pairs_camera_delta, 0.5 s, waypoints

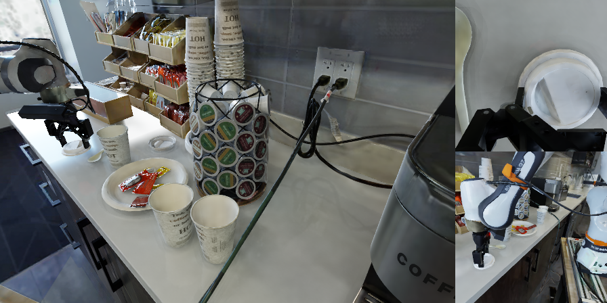R -522 -18 916, 2 85 53, -99 -4 11, 79. Camera 456, -3 -86 -52

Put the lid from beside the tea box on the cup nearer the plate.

position x=+18 y=-50 z=-54 rotation rx=-0.1 ry=+0.0 rz=-0.1 grip=-40
